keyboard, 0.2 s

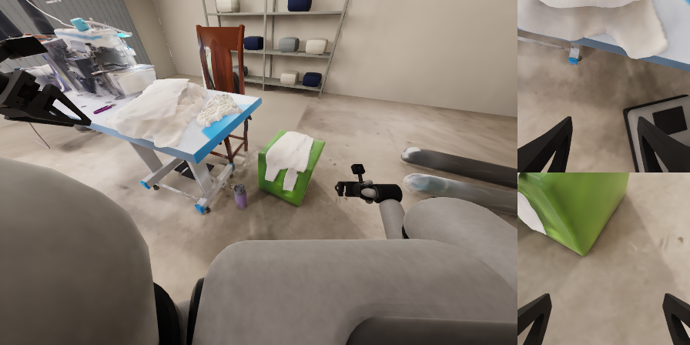R 428 568 439, -1 74 67, 100 1 1, 89. L -408 154 305, 23 85 47, 97 -15 -20, 54. Base. Camera 277, 0 72 69, 100 0 0

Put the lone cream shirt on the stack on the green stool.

B 10 -4 0.0
